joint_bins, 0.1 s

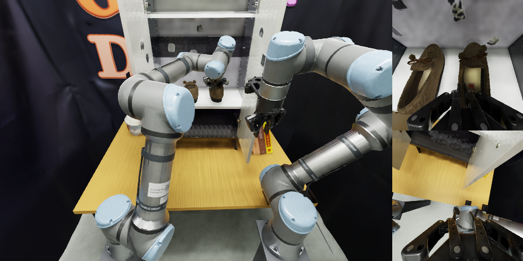R joints 4 -43 -103 -128 78 78, 182 -201 419, 20 -7 -98, 26 -96 12, 38. L joints -116 -114 -65 -68 110 -26, 660 -60 393, 49 13 -86, 9 -99 -10, 12. Camera -342 28 791, 82 1 -57, 0 -100 0

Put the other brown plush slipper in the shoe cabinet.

128 128 128 128 128 128 111 128 128 128 128 128 128 109
